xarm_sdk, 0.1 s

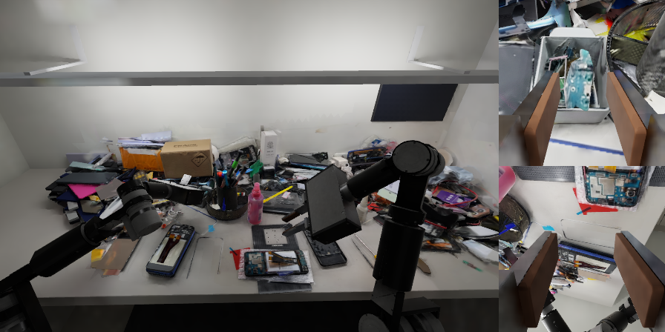R 543 -95 151, 25 60 -76, -96 8 -26, 31. L 788 174 66, 74 -32 -59, -40 -92 0, 26. Base. Camera 127 1 557, 86 -1 -50, -1 -100 0
right.set_servo_cartesian([542.5, -95.2, 151.3, -161.2, 36.6, -83.4])
right.set_gripper_position(358)
left.set_servo_cartesian([788.5, 173.6, 66.4, 180.0, -54.2, -23.3])
left.set_gripper_position(299)
base.move(0.0, 0.0, 0.0)

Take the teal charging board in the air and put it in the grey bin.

right.set_gripper_position(343)
left.set_servo_cartesian([764.9, 191.3, 96.1, 180.0, -54.2, -23.3])
left.set_gripper_position(295)
